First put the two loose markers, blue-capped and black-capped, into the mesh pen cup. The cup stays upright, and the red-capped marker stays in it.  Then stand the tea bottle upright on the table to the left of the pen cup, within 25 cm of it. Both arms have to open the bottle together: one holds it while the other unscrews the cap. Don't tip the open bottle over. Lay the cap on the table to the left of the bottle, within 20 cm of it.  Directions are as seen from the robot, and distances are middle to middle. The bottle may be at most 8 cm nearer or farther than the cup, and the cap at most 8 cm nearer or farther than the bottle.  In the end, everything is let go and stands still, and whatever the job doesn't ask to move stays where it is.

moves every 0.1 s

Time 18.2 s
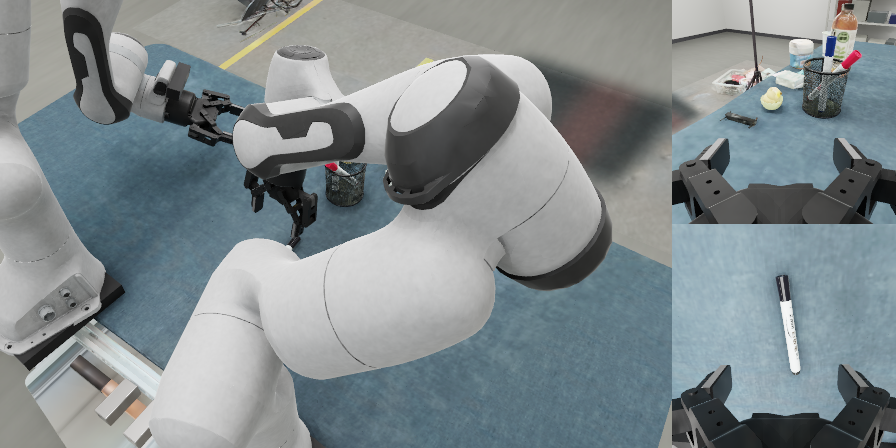C549 R469696418485598491581507441085e531580332 L450698492594534494493500400085e403570442

R472521448512486482500
R483514467509492487500
R491507482507496492500
R497502494506500496500
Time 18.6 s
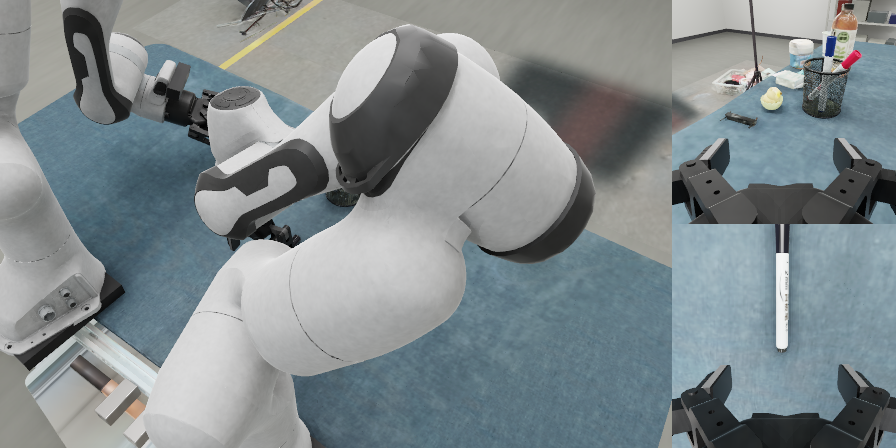C549 R463702405499600496588499452085e522572331 L450698492594534494493500400085e403570442

R500498501505502498500
R500496504504502499500
R499496505504503500500
R498496505503503500500
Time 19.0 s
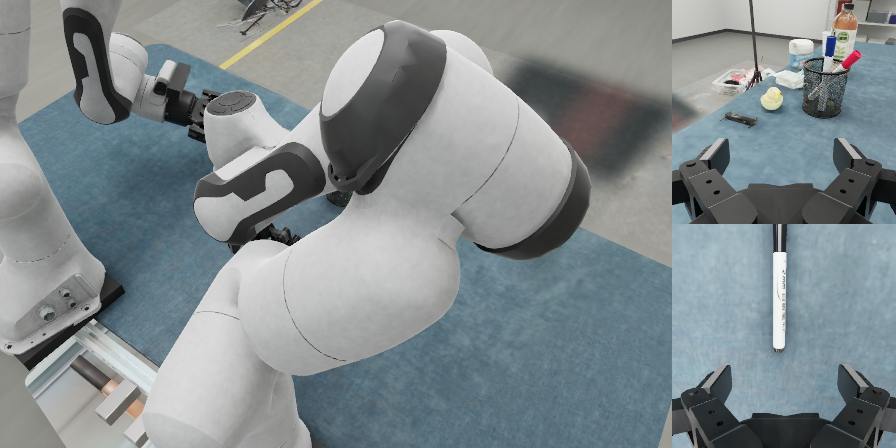C549 R463702405500600497588499452085e521571330 L450698492594534494493500400085e403570442

R498496505503503500500
R499496503503502500500
R499498502
hold
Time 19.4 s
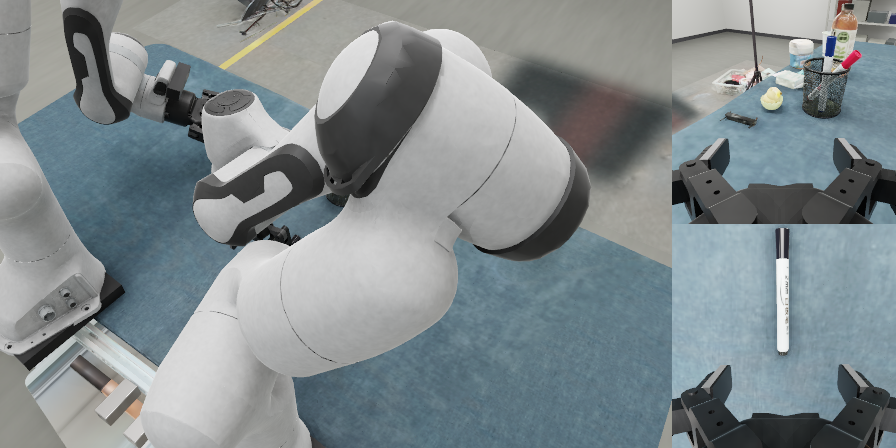C549 R463701406500600500587500451085e520571330 L450698492594534494493500400085e403570442

hold
hold
hold
hold
R502506505503500498460
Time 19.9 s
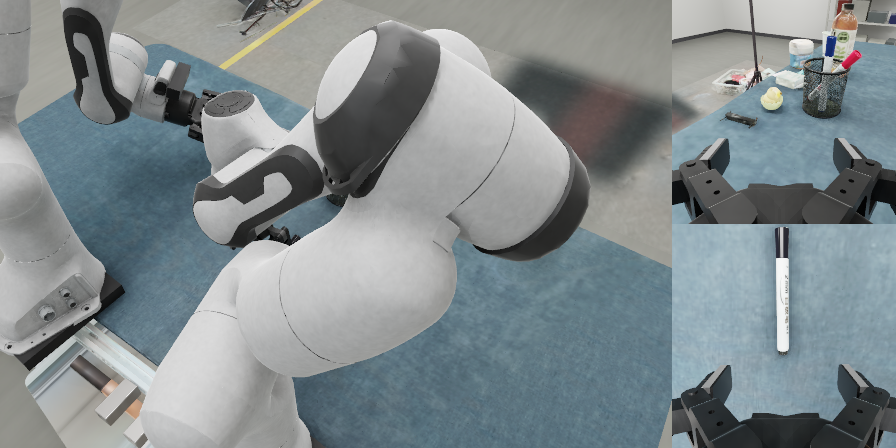C549 R463701406500600501587500451084e520570330 L450698492594534494493500400085e403570442

R505512509506500496460
R507519511508500495460
R508524512508500494460
R508524512508500493466
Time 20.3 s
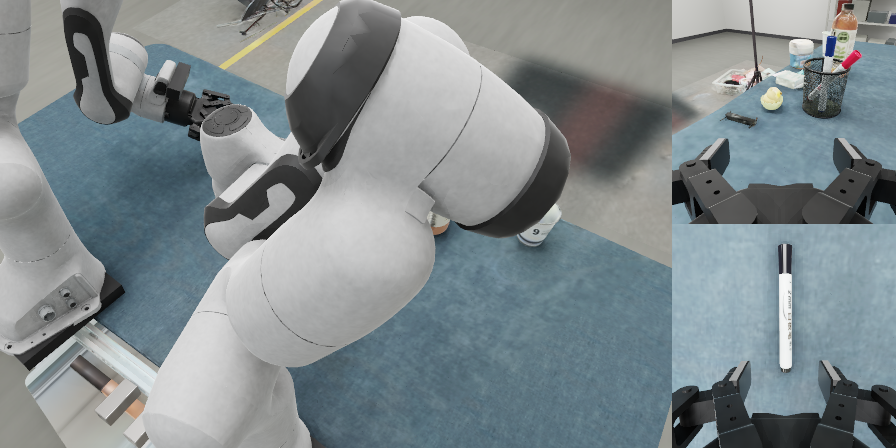C549 R464705409503599510587503451051e514567334 L450698492594534494493500400085e403570442

R509522513507500493475
R509518513506500493484e464488535
R509515512505500494493e473493530
R507512512504500495500
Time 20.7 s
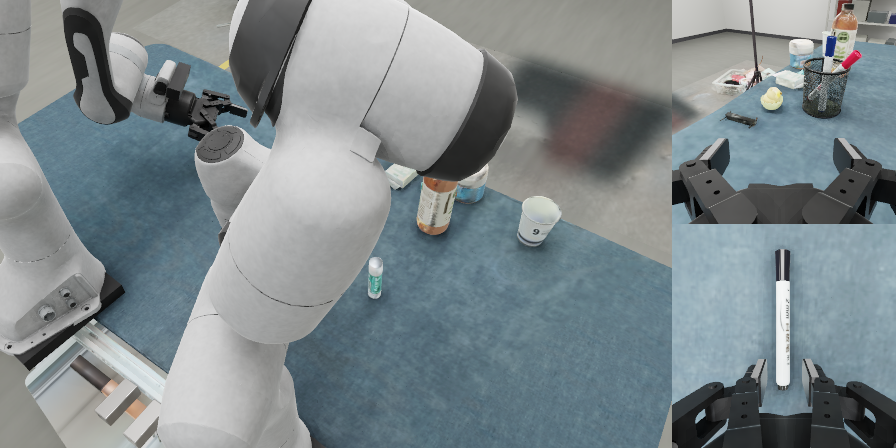C549 R465711410508599515587501451030e505563343 L450698492594534494493500400085e403570442

R506509512503500497500
R504509511503500497500
R503510510
R502512509
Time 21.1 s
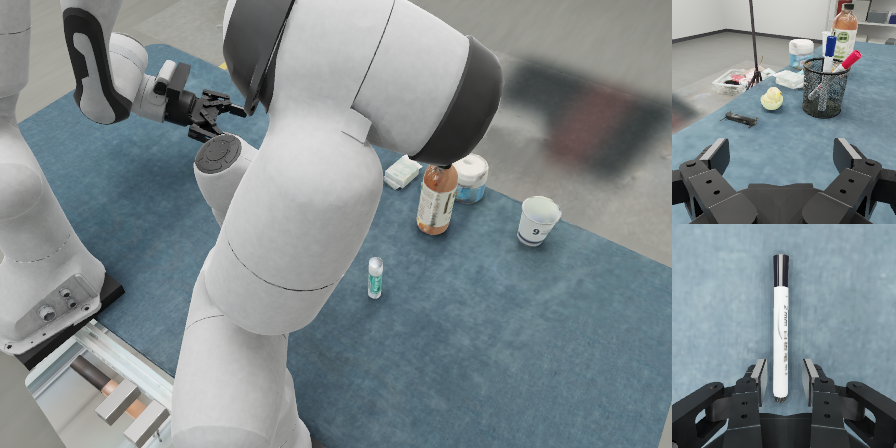C549 R466714411510598518588500452030e504564347 L450698492594534494493500400085e403570442

R501513508
R500515508
R499517507
R499518506
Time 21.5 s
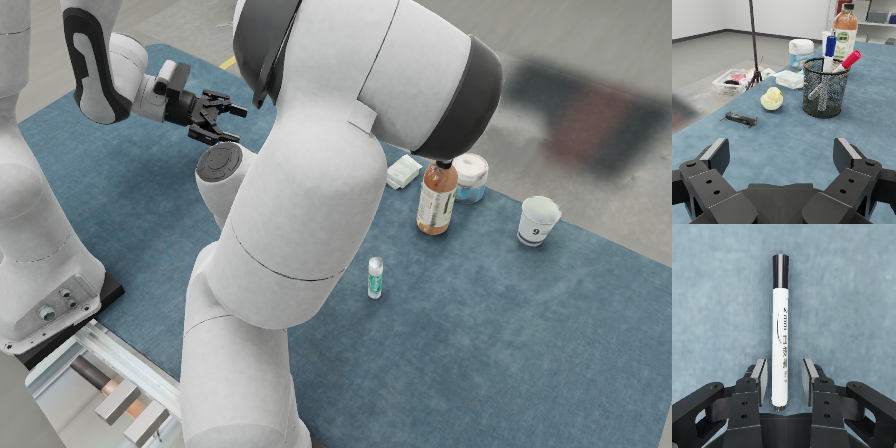C549 R467717412510598519588500452030e506566351 L450698492594534494493500400085e403570442

R499518506
R499515505
R499512505
R499509505
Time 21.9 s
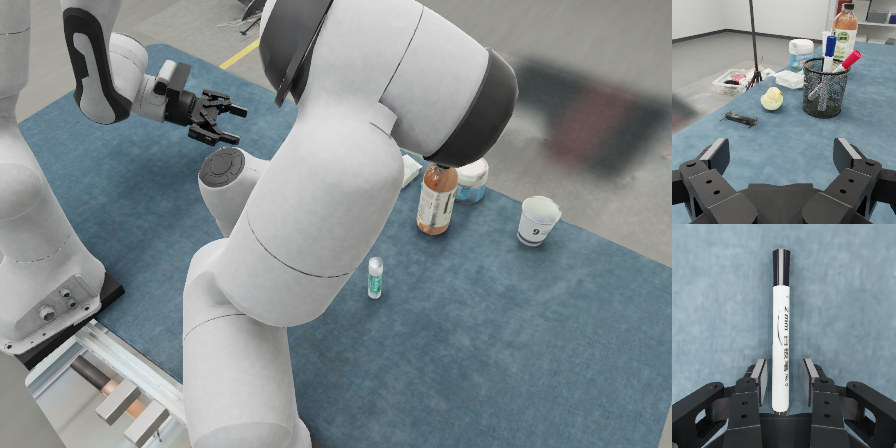C549 R467719412509598519588501452030e509569353 L450698492594534494493500400085e403570442

R500508505
R500507505
R500507504
R500506503
